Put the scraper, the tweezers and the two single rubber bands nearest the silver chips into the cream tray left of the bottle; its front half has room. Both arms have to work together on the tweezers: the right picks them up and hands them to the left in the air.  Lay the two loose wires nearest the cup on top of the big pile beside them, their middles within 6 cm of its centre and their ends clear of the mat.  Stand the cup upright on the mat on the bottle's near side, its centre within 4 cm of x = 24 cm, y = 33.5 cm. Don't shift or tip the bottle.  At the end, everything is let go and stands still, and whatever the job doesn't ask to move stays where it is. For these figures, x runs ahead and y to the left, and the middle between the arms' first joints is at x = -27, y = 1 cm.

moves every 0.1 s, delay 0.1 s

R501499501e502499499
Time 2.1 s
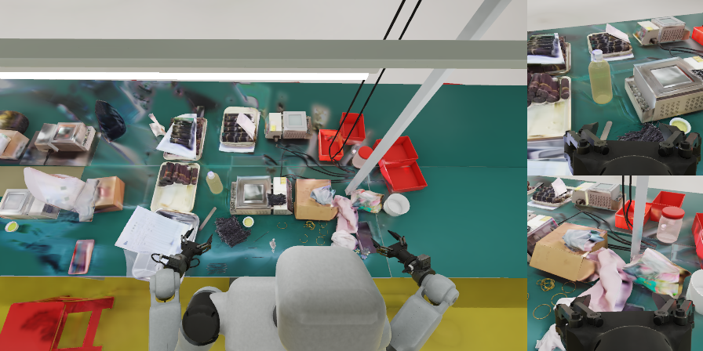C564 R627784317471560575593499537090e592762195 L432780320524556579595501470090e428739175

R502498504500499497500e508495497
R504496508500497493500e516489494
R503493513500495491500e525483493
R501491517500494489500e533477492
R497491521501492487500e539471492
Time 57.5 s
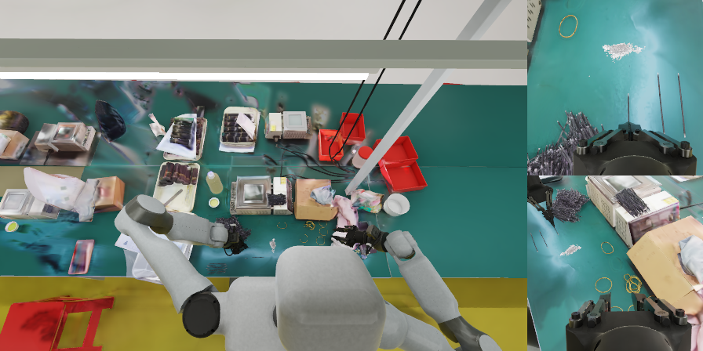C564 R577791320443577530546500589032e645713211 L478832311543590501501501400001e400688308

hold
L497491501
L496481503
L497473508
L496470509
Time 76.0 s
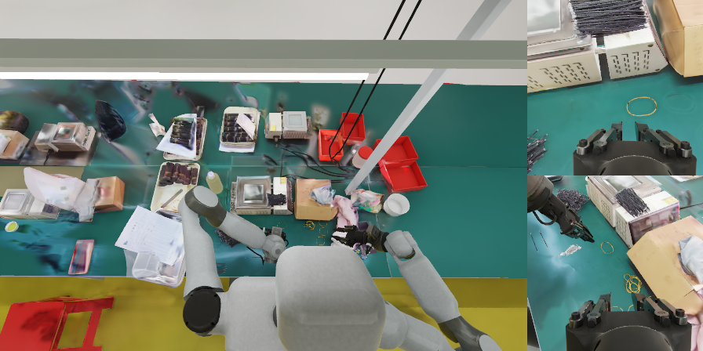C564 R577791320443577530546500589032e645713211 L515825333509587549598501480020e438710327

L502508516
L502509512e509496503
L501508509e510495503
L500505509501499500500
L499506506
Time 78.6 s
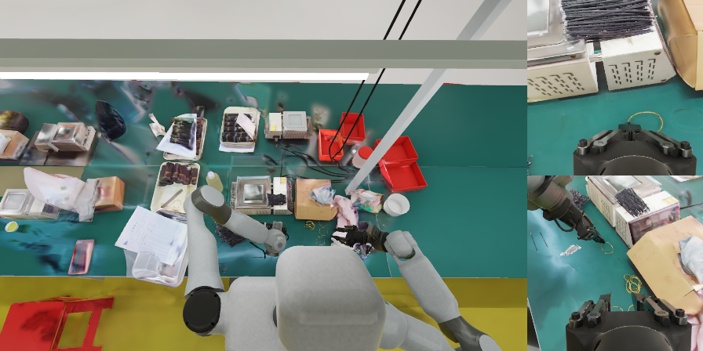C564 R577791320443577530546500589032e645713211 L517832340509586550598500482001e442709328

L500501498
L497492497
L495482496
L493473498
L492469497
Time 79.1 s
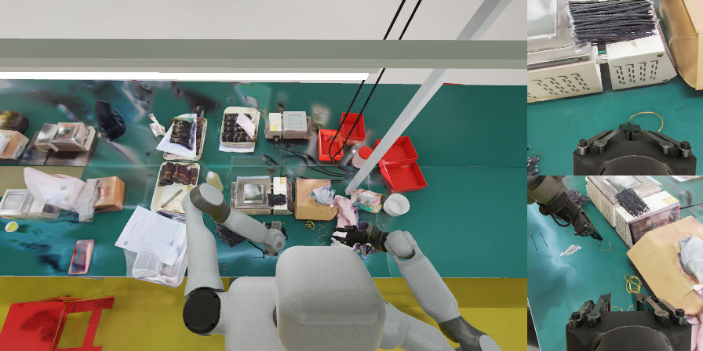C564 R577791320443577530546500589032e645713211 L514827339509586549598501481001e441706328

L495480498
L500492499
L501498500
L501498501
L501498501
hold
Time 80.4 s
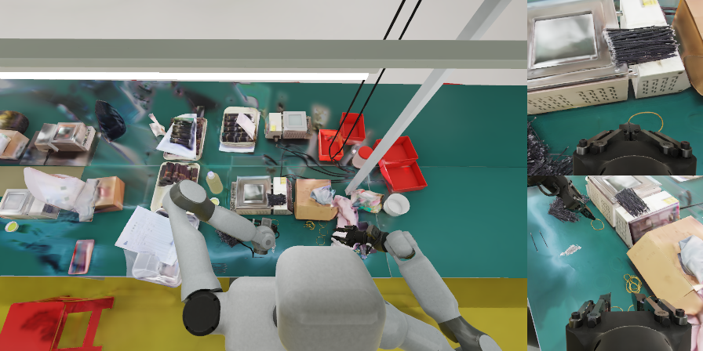C564 R577791320443577530546500589032e645713211 L498815340509586550598500481001e424694322

L436494501
L433499500501500501500e442486461
L432499504502500501500e443488454
L433501505
L433501509502499500500
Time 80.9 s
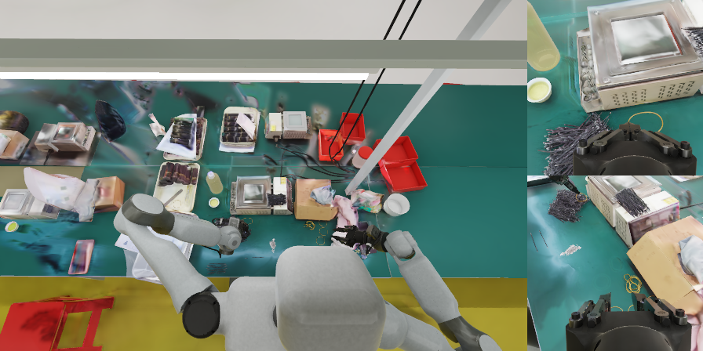C564 R577791320443577530546500589032e645713211 L462814342511584553598500480001e395684300

L432500514
L431501514
L432500519e470497448
L432500521e475502451
L432499525
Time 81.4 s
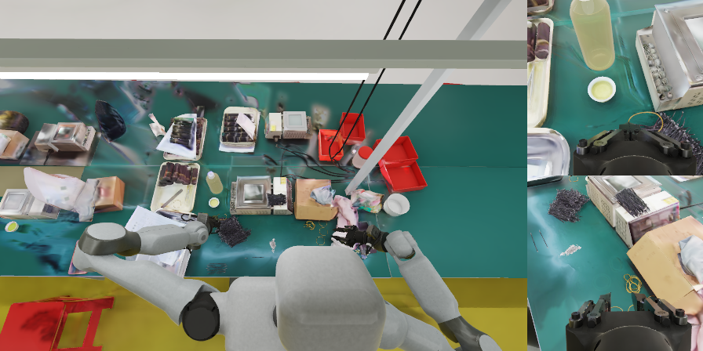C564 R577791320443577530546500589032e645713211 L433814348511584554598500480001e381680280

L432499528
L432499530
L433500531
L434500533499499502500e500504502
L434500533e503505510
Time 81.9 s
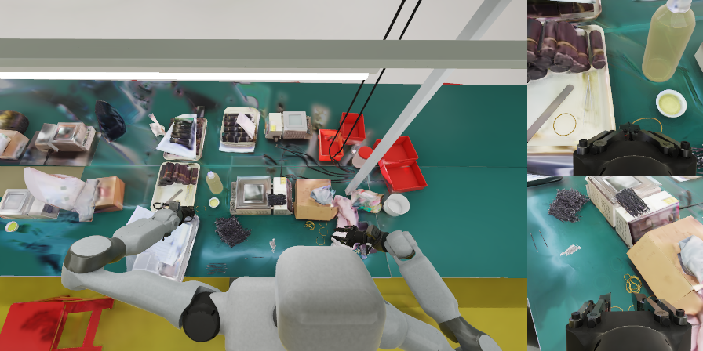C564 R577791320443577530546500589032e645713211 L399814364511584553598500480000e379680275

L435498537500499502500
L435500536499500502500
L435500537498499502500
L434500536498499502500
L440509533
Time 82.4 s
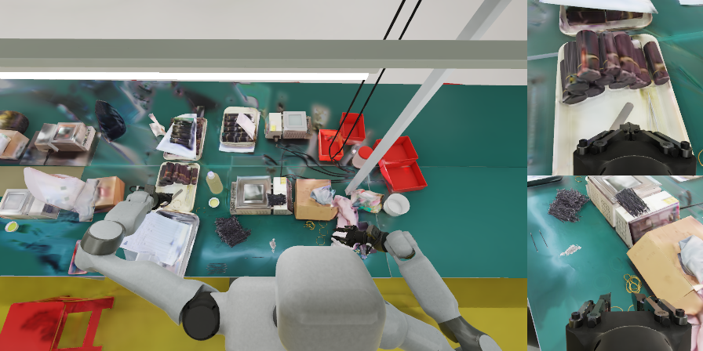C564 R577791320443577530546500589032e645713211 L371814382512585551598498480000e384688287

L445519529499499503500e520544533
L464530516499499503500
L478533510
L491529502
L495520500
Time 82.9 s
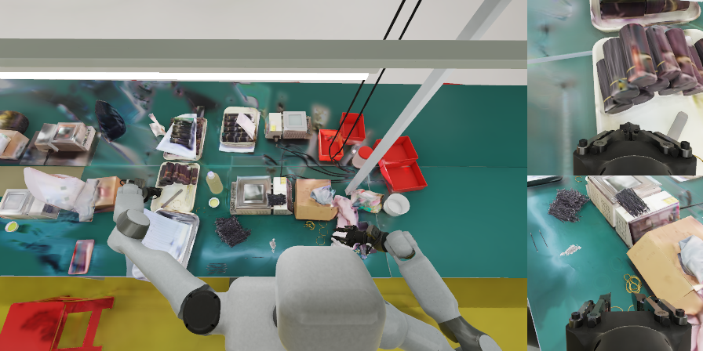C564 R577791320443577530546500589032e645713211 L359828388509586550598501481000e391703298

L497510501500500501521
L499506500500500500521
L500502501500500500517
hold
hold
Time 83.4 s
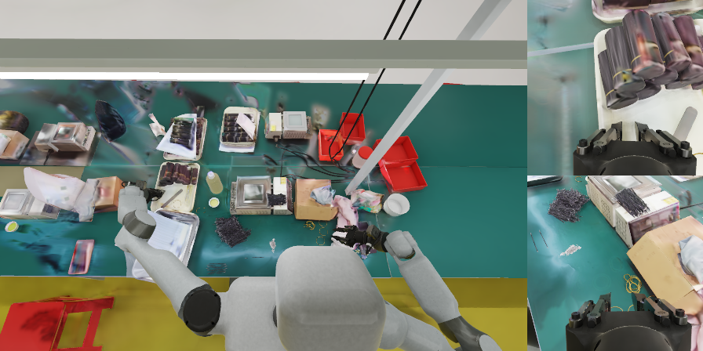C564 R577791320443577530546500589032e645713211 L358830388509586550598501481021e392707299

hold
hold
L500489499
L499477497
L498460491
L499451483
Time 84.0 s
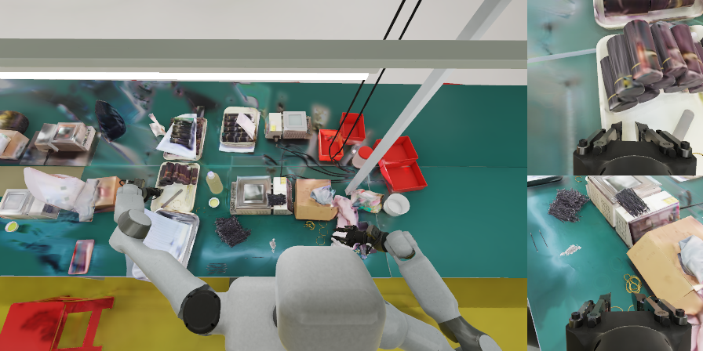C564 R577791320443577530546500589032e645713211 L357821386508587549598502481021e389699295

L501453478
L503461476
L503474480
L502481487
L503491493
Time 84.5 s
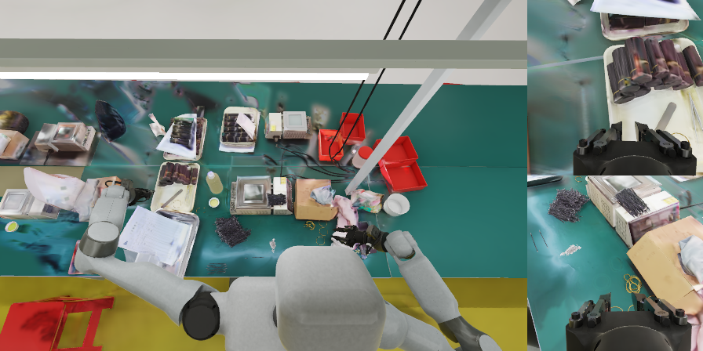C564 R577791320443577530546500589032e645713211 L356803376509586550598501481021e380683281

L501497498
hold
hold
hold
L510506496499501500500
L519512493497502500500
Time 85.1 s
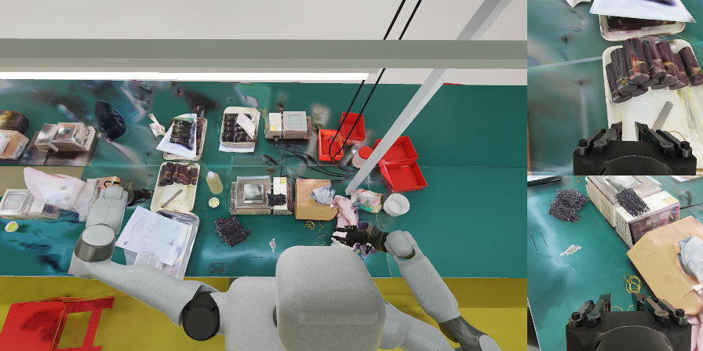C564 R577791320443577530546500589032e645713211 L357803376508586550598501481021e380681278

L537513486494504501500
L549511482492504502500
L562507481492505500500
L565504480492506500500
L564507479491506501500
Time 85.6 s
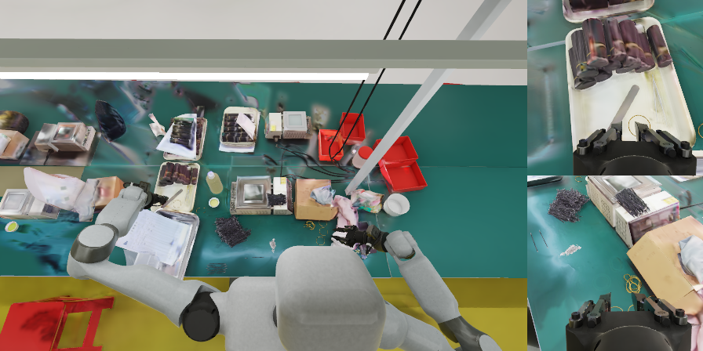C564 R577791320443577530546500589032e645713211 L379808367508593537597502474021e381678279

L564511479491506501500
L562517479491506502500
L560521479491505502500
L552522481493505501500
L543521484494504501500
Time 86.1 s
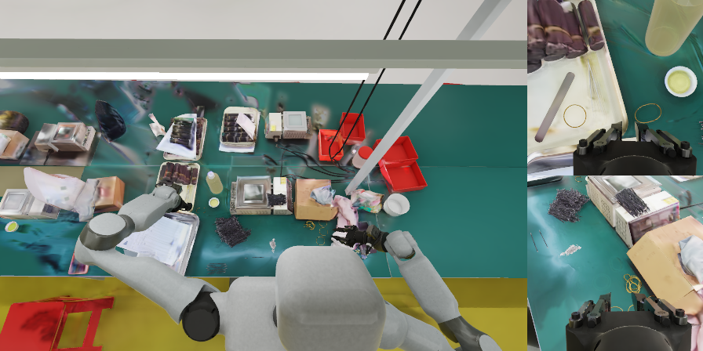C564 R577791320443577530546500589032e645713211 L408816357507597522594501466021e386675288

L529517488495503501500e521497528
L522512492497502501500e520494525
L508507495
L503503496
hold
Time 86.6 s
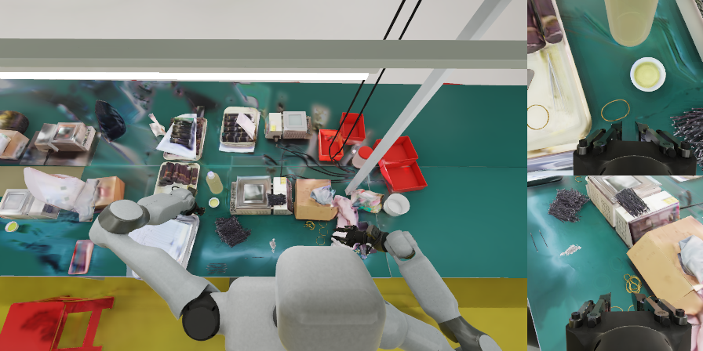C564 R577791320443577530546500589032e645713211 L417822354506598517593501464021e393675298

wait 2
L503506506
L505511511
L505514511
L503513508e513506515
L502511505e512504514
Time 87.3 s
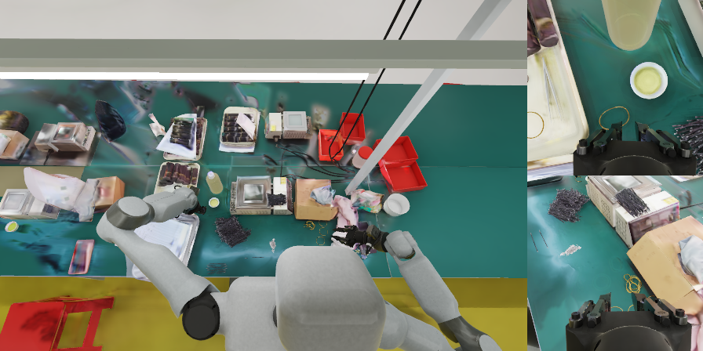C564 R577791320443577530546500589032e645713211 L419827357506598518593501464021e396678302

L500509504
L499508502
L500506501
L501506501
L502506502e507502507
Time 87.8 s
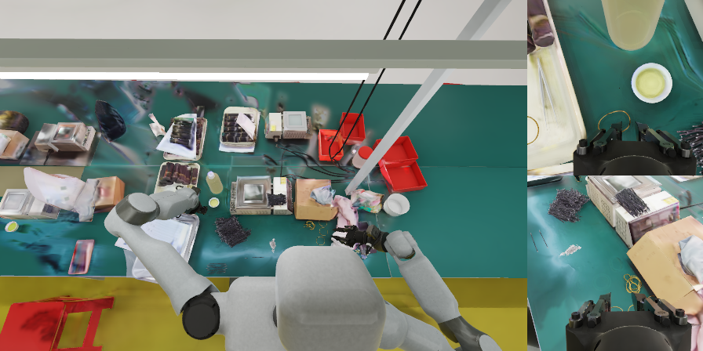C564 R577791320443577530546500589032e645713211 L418830358506598517593501464021e399679306

L502503501e507500506
L499503500
L499504500
L500503500
L501502501
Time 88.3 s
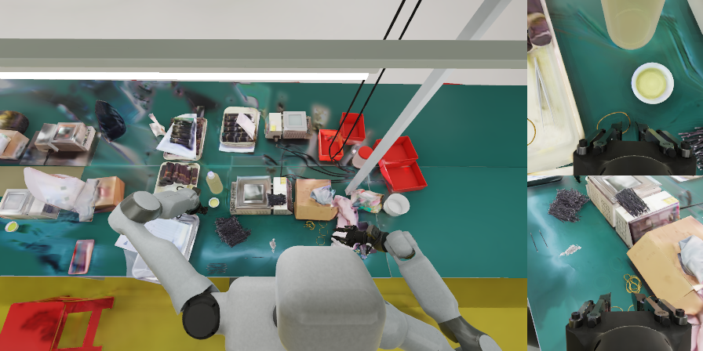C564 R577791320443577530546500589032e645713211 L418832358506598517593501464021e401680307

L501502500
L501502499
L501502498
L501502498
L501502498
L501502498
L501502498499500499489
L501502498499500499489
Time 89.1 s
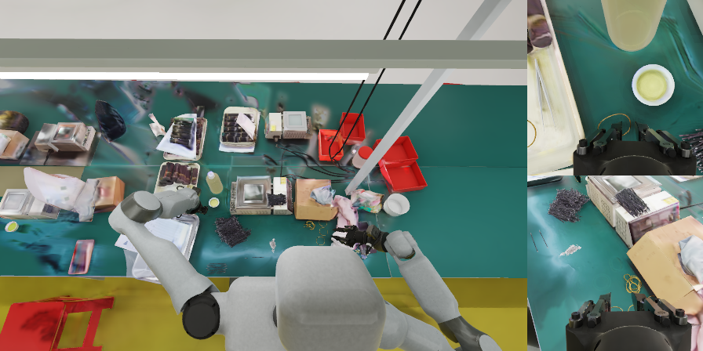C564 R577791320443577530546500589032e645713211 L419832359506598517593501464015e401680308

L501503498499500500492
L501503499
L501503499500500499491
L501503498500500499491
L501502497
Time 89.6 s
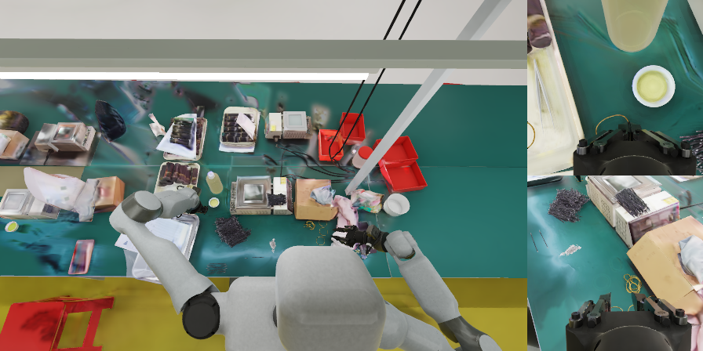C564 R577791320443577530546500589032e645713211 L419832359507598518593500464001e401680308

L500501497
L500495498e503494501
L500489499e502489499
L498477505
L495470507
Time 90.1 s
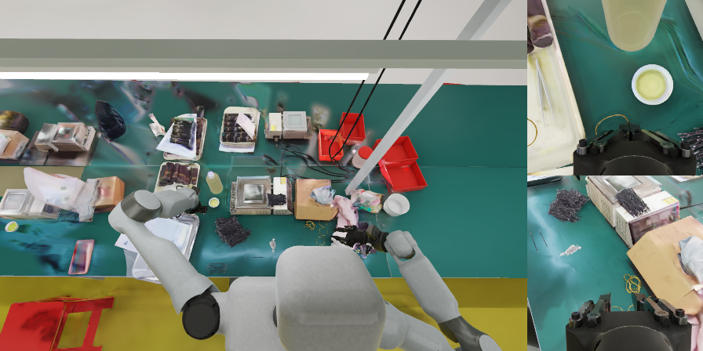C564 R577791320443577530546500589032e645713211 L418828359507598517593500464001e401677307

L493471508
L493476507
L495488504
L498496502e504495502
Le504497503
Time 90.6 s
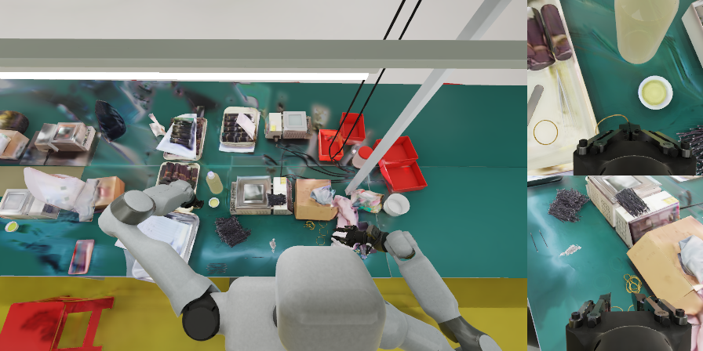C564 R577791320443577530546500589032e645713211 L416819361507598517593500464001e400671304

hold
hold
hold
L493501505
L486504509500499500499
L473505515500497501499
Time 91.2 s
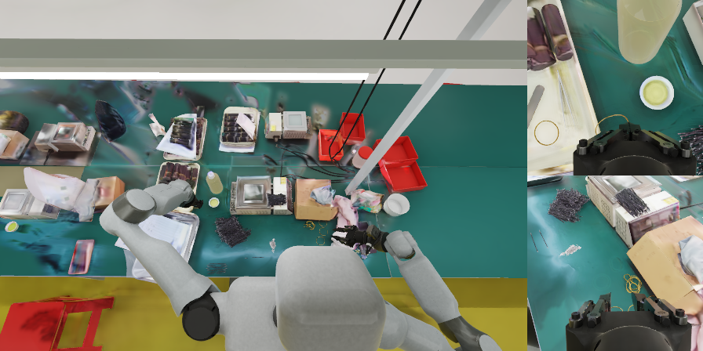C564 R577791320443577530546500589032e645713211 L412820364507598517594499465001e401672305

L466504518500496501499
L460501523501496501499
L458501523500495501499e506512509
L457500523500495501499e508514511
L457500524500496502499
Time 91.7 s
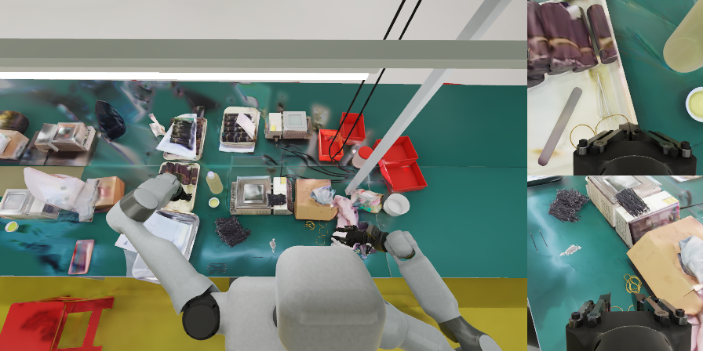C564 R577791320443577530546500589032e645713211 L394820374506598517596499472001e402680308

L456500524500495502499
L457500524501495501499
L457500525501496501500
L457501525501496501500
L468512520501497502500
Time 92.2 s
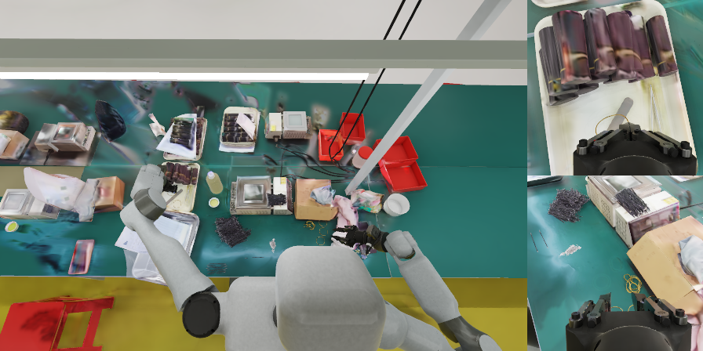C564 R577791320443577530546500589032e645713211 L375822385505598517598499479001e405693312

L478522512501498502500
L492522505
L495516503
L499509503500500500521
L500506501500500500521
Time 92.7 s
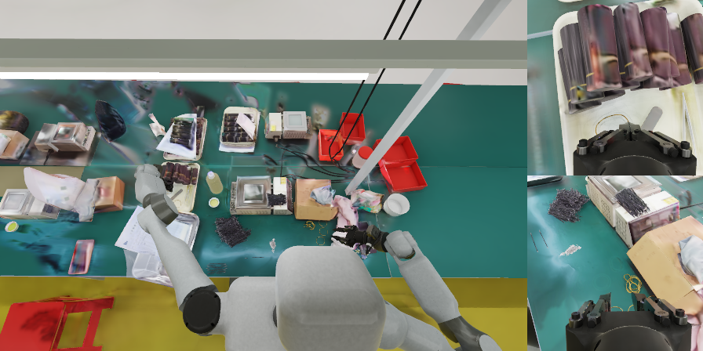C564 R577791320443577530546500589032e645713211 L371830386504598517598500480011e409707314

L499502501501500501516e504500503
Le504498503
hold
hold
hold
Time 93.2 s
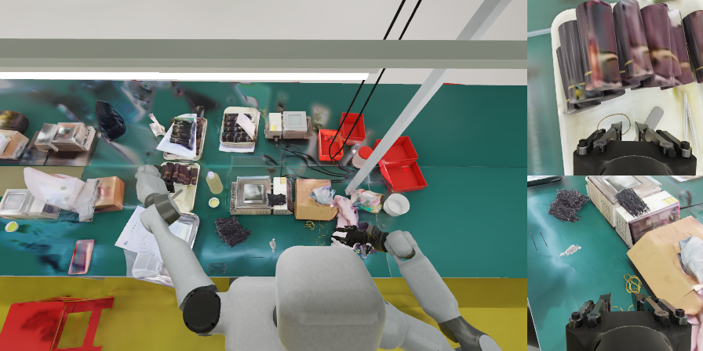C564 R577791320443577530546500589032e645713211 L371831387503598518598500480021e410708314

hold
hold
hold
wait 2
L500488500
L500476499
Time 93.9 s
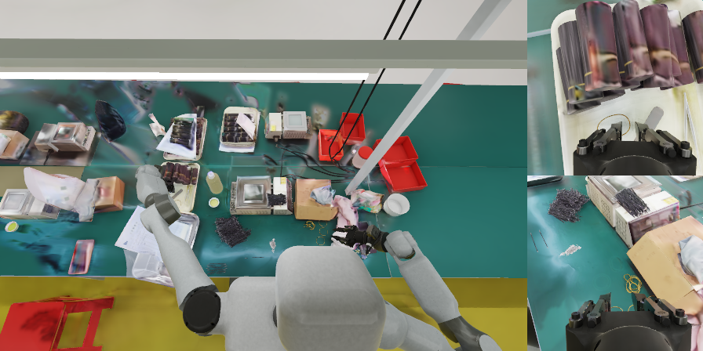C564 R577791320443577530546500589032e645713211 L371829386503598518598501480021e408703314

L498459491
L498451481
L498454475
L499463472
L500476475
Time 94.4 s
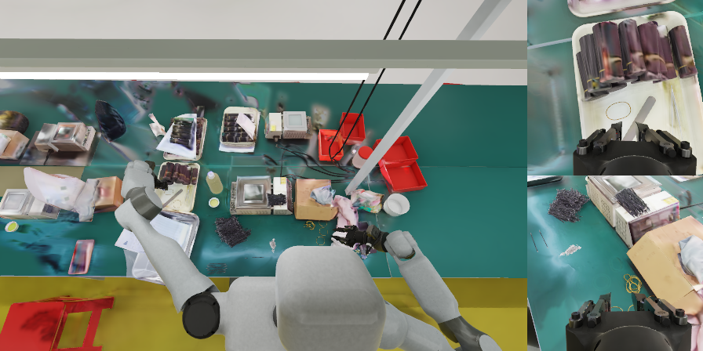C564 R577791320443577530546500589032e645713211 L369807379502598519598501480021e403680309

L500483483
L501493490e503489499
L500498496e505496503
L501501498
hold
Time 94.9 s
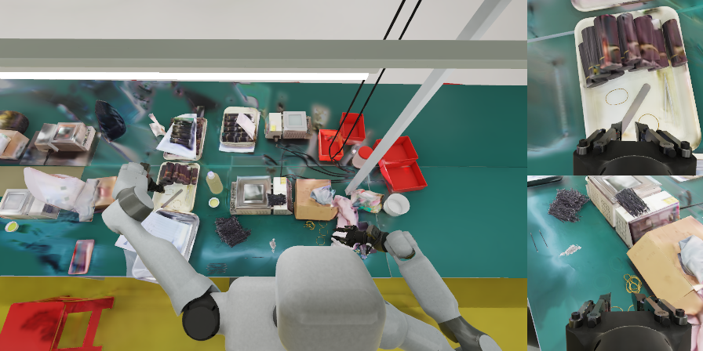C564 R577791320443577530546500589032e645713211 L369803375503598518598501480021e402672306

hold
hold
hold
hold
hold
